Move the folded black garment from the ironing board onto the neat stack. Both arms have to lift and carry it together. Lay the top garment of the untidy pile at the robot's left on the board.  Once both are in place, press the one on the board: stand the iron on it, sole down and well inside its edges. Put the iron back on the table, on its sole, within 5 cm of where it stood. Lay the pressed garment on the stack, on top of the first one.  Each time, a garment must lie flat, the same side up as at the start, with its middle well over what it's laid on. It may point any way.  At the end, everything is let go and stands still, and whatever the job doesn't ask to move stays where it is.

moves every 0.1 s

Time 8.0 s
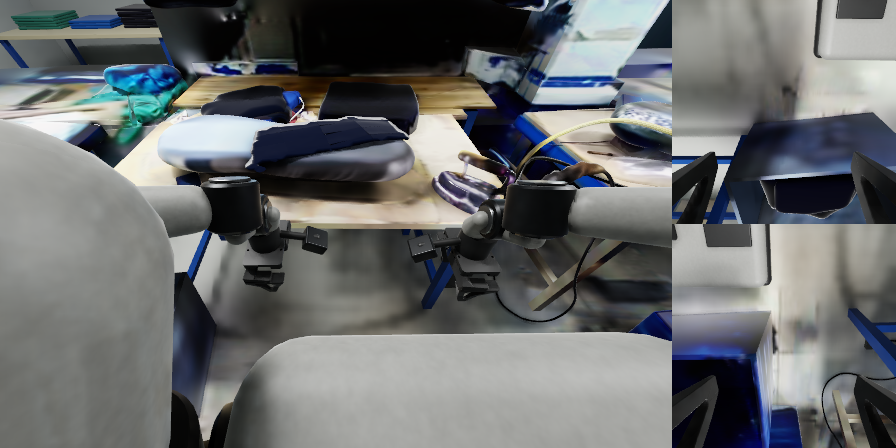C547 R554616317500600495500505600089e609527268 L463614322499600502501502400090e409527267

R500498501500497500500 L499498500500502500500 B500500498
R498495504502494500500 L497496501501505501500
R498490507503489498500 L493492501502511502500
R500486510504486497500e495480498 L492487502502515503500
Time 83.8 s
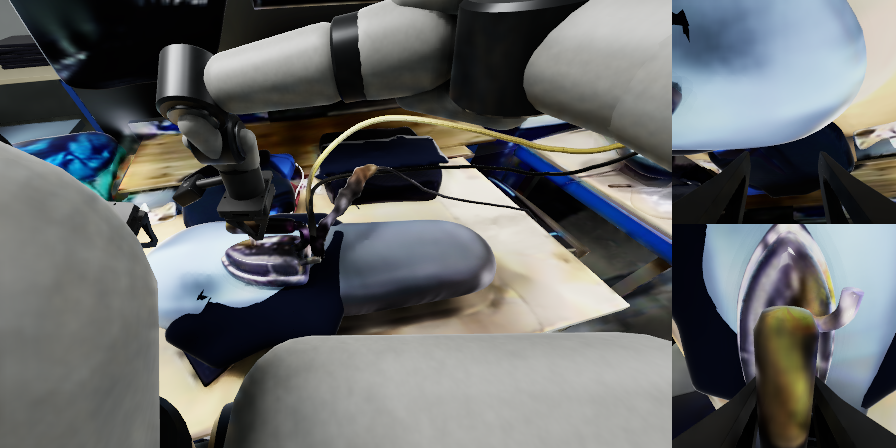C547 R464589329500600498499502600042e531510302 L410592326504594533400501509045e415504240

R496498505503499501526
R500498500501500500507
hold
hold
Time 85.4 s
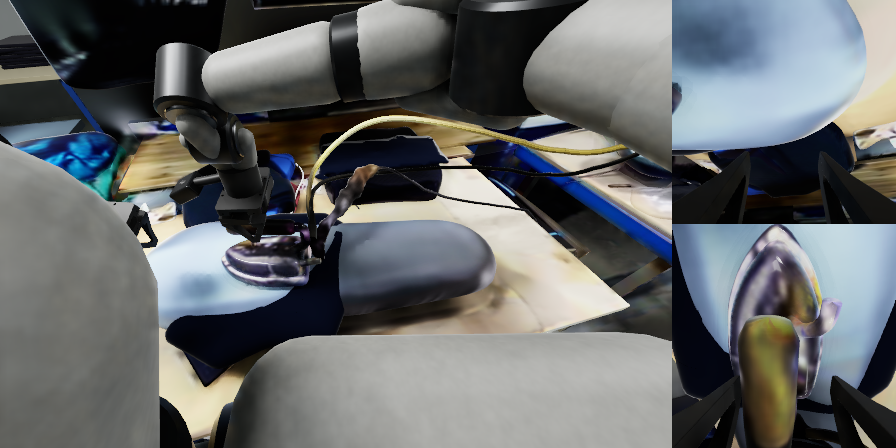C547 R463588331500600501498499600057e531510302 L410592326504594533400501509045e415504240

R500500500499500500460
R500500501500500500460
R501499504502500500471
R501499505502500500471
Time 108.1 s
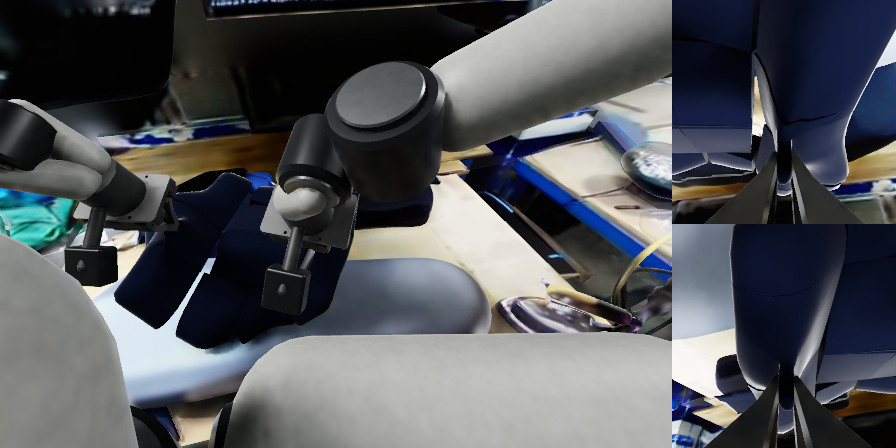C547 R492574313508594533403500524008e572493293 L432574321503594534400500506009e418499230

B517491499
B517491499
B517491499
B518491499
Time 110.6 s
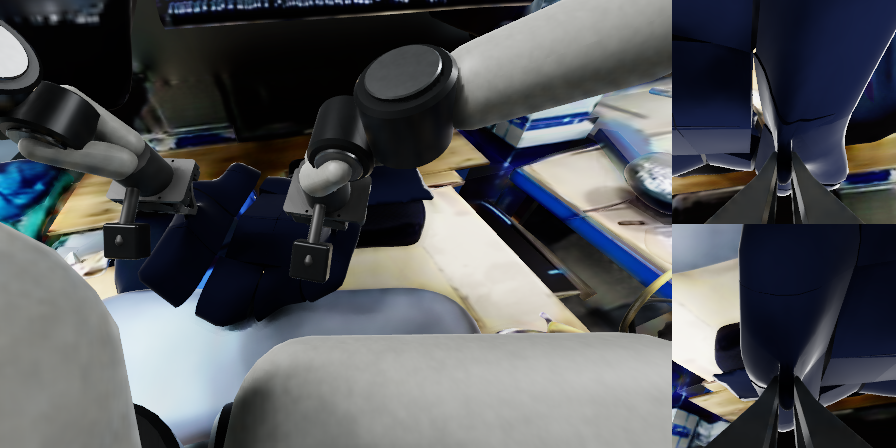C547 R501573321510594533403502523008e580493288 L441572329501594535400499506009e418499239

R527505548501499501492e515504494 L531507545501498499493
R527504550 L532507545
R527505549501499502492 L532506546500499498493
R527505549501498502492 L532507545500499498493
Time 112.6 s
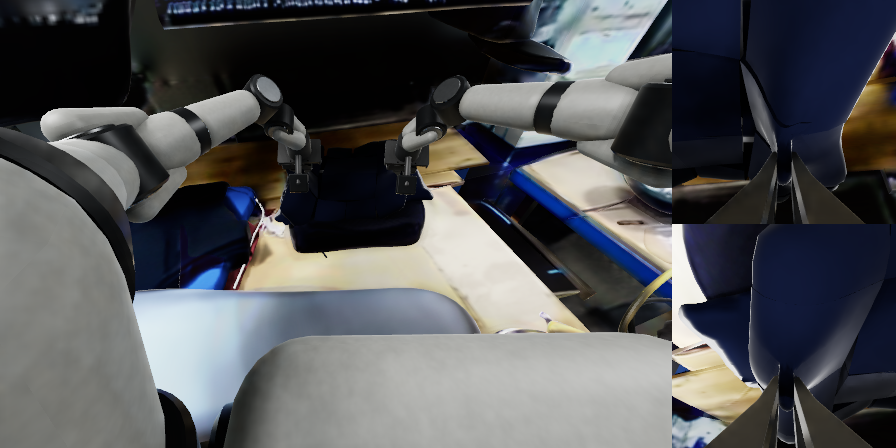C547 R545603394507592538401502515008e580524305 L479602397498592540400499497009e445534304

R509523499 L488524499
R509516500 L489519499
R509515499 L489519498
R506511499 L493515498
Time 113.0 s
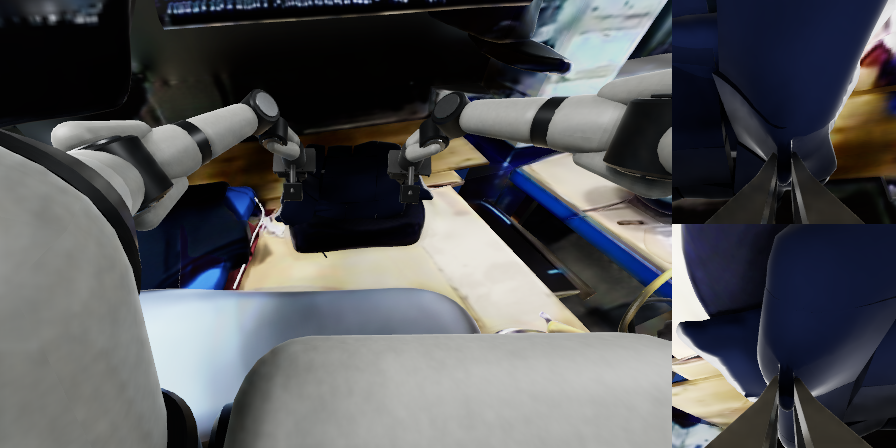C547 R548610394506592538401501514008e581527305 L475609397498592540400499498009e444537304

R505509499 L495512498
R503506499 L497509498
R502504499 L498507498
R502503499 L500506498
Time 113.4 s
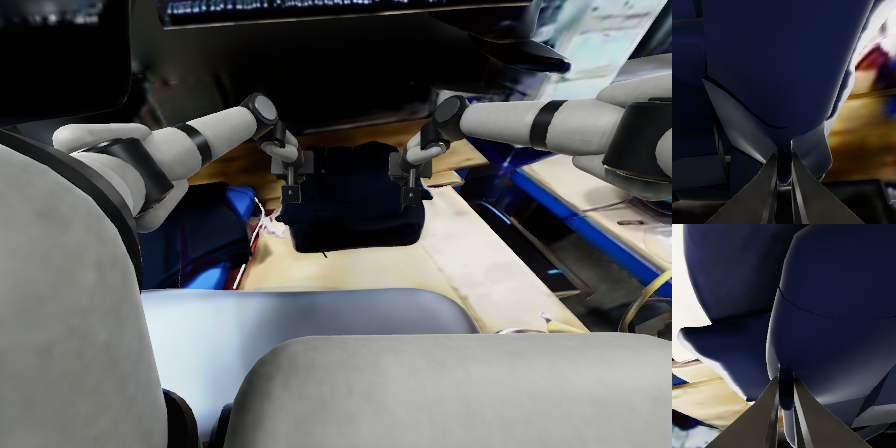C547 R549611394506592538401501513008e581528305 L474610397498592540400499498009e444538304

R502503500 L500506498
R502502500 L500506498
R500502499 L500504499
L501503499
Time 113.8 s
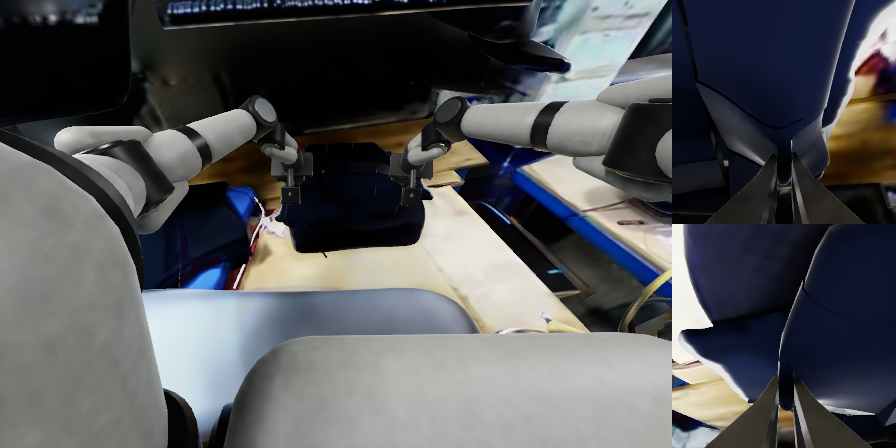C547 R549611394506592538401500514008e581528305 L474611397498592539400499498009e444538304

hold
hold
hold
hold
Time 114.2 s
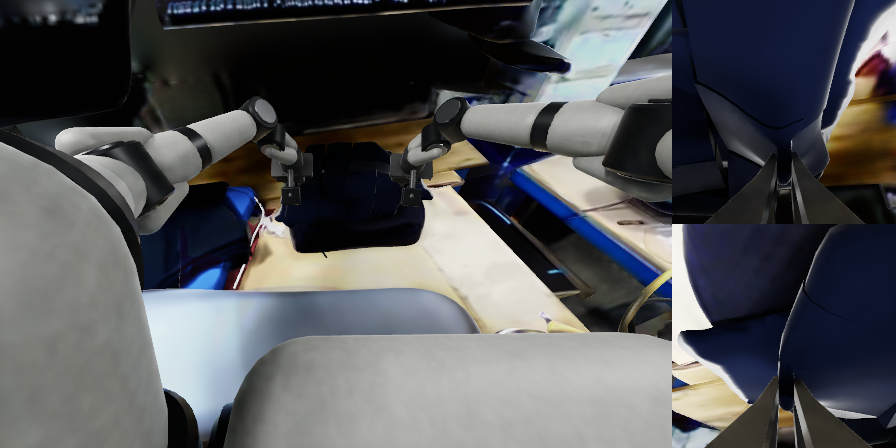C547 R549611394506592538401500514008e581528305 L474612397498592539400500497009e444539304

hold
R500500500501500500540 L500499500500499500540
R500500500501500500540 L500499500500499500540
R501498501500500500534 L500500498499500500533
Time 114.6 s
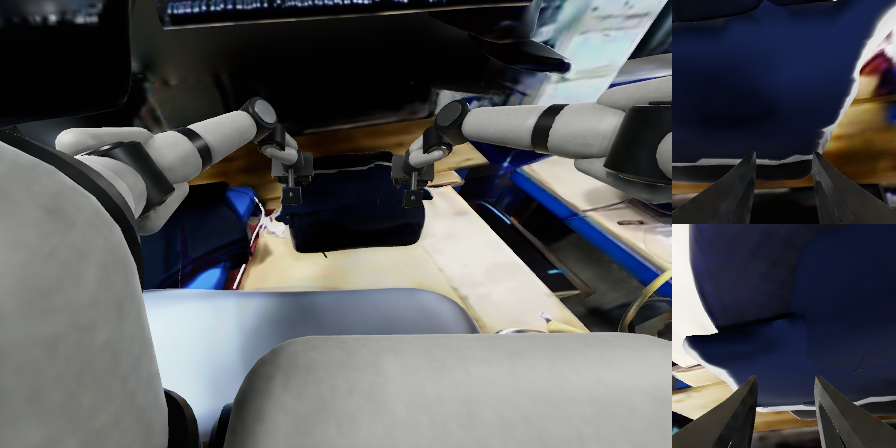C547 R551613393506592538401501515042e581528305 L474611397499592540400501496042e444539304

R498496502501500500513 L498500499499500501513
R496496501 L499499499
R499497501
R500498501
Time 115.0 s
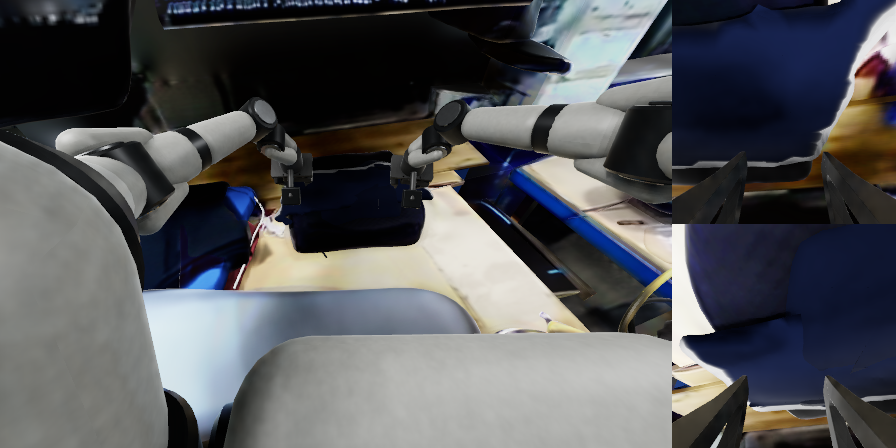C547 R550612393506592538401500514049e581528305 L473612397498592539400500496050e444539304

L501498500
R500491499 L501491499
R500483498 L501483498
R501467490499500499500 L499466491500501500500
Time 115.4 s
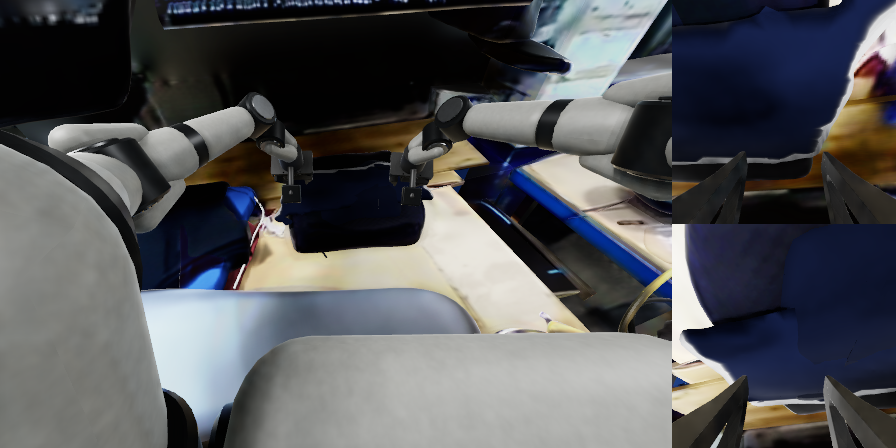C547 R549609392505592538401499514049e583525304 L474608395499592538400501496050e442536303

R502455482498500499500 L498455483499501500500
R503452474497500499500 L495452475498500501500
R504454469497501499500 L494453470498499501500
R505468474 L495466476
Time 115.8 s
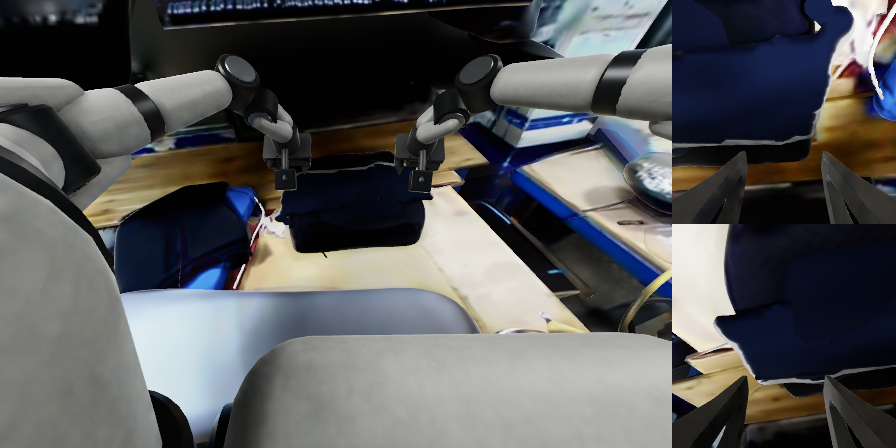C547 R547592382504594534401500513049e589514297 L475591384500594534400501497050e435526297

R505477483 L494476486500499501500
R504489492 L495489494
R506497497 L497497498
R503499500
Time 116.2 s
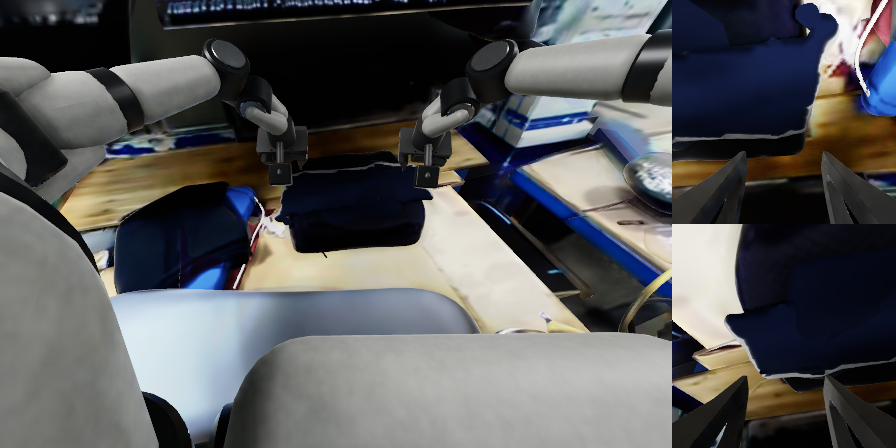C547 R548588379505594534401500514049e591510294 L474587382499594534400500496050e433522294

R502500499
R502500499
R503499499
R502499499
L499498500
L499498500
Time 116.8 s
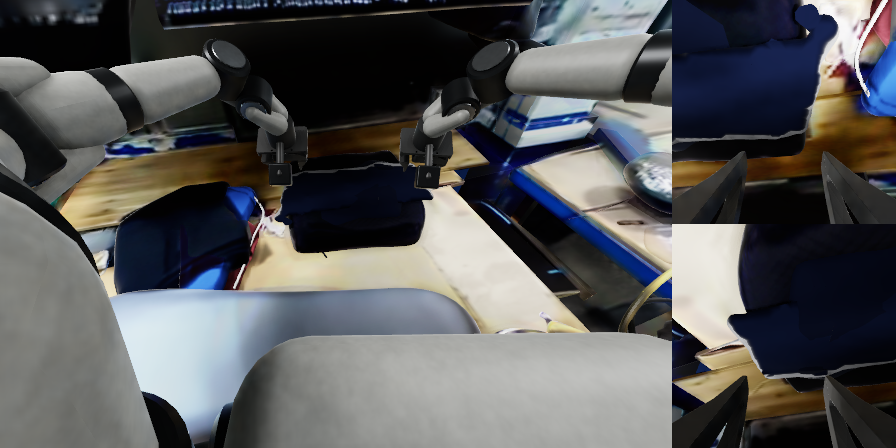C547 R549588379505594534401501514049e591510294 L474587382499594534400500496050e433522294

hold
hold
hold
hold
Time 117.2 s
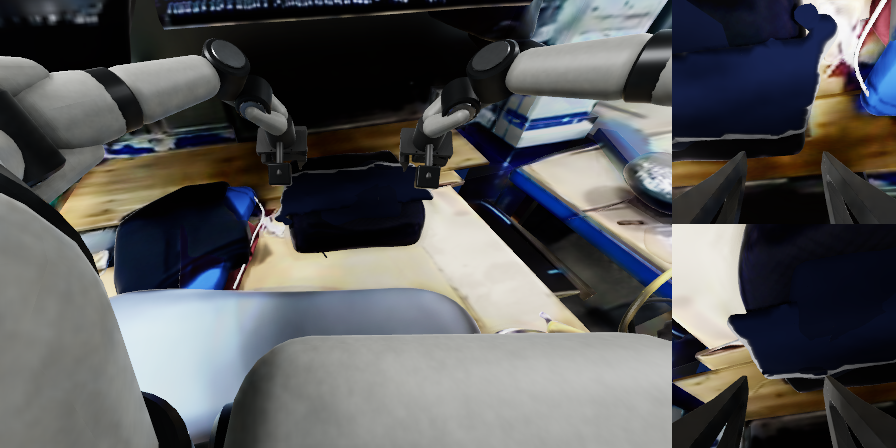C547 R549588379506594534401501514049e591510294 L473587382499594534400500496050e433522294

hold
hold
hold
hold
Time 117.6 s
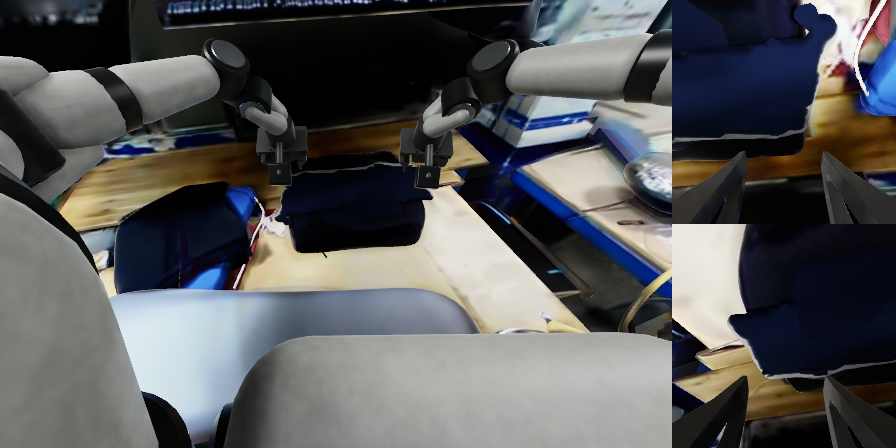C547 R549588379506594534401501514049e591510294 L473587382499594534400500496050e433522294

hold
hold
hold
hold
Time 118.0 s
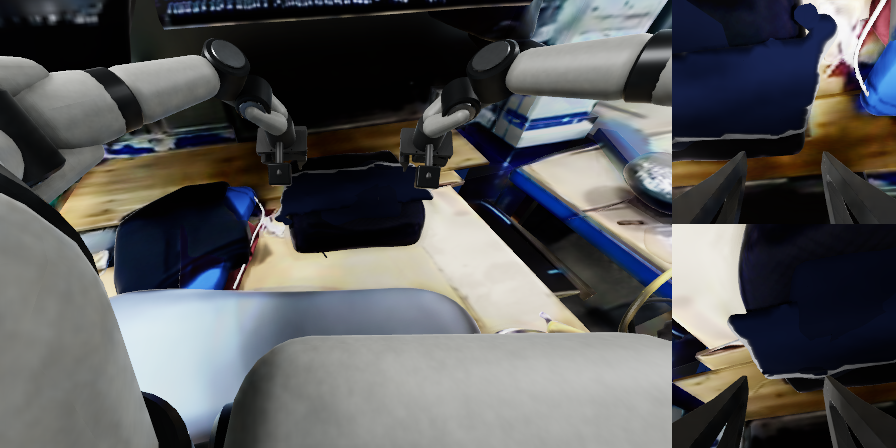C547 R549588379506594534401501514049e591510294 L473587382499594534400500496050e433522294

done
